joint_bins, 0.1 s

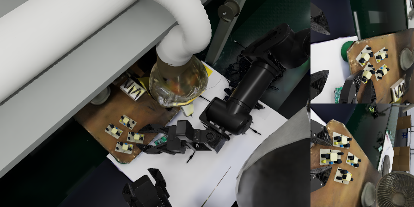R joints -48 -26 107 -106 -55 -6 -57, 365 120 94, 76 51 -41, 56 -83 1, 43. L joints 108 97 42 -141 67 -10 52, 278 214 95, 67 -17 -72, -24 -97 0, 73. Camera 191 226 855, 27 -29 -92, -73 -69 0

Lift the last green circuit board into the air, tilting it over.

127 123 129 120 129 126 129 121 128 128 128 128 128 128 128 203
